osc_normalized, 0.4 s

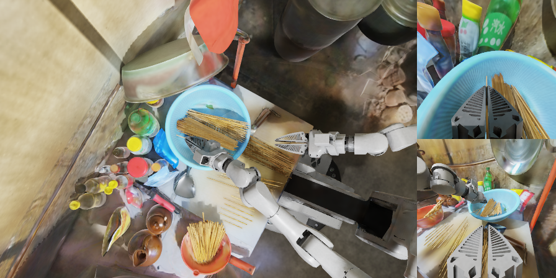R 415 -112 163, 83 32 -46, 31 -95 -9, 12. L 750 12 72, 76 -14 -63, 9 -94 32, 2. Camera 640 61 1379, 3 -6 -100, -92 -40 0

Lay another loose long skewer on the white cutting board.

[0.000, 0.000, 0.000, 0.000, 0.000, 0.000, 0.80, 0.009, 0.000, 0.055, 0.000, 0.000, 0.000, 1.00]
